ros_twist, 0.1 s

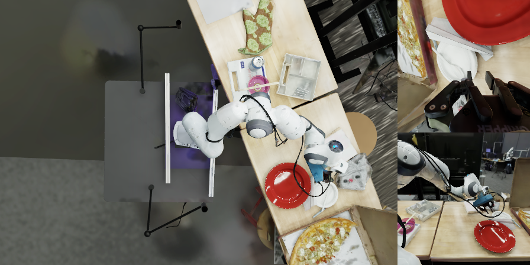R 667 -226 65, 14 -54 -83, -21 80 -56, 35. Camera -68 25 1988, 3 -1 -100, 100 1 3

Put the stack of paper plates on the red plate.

twist: {linear: {x: 0.010, y: -0.031, z: -0.057}, angular: {x: 0.00, y: 0.00, z: 0.00}}
gripper: {position: 0.034}
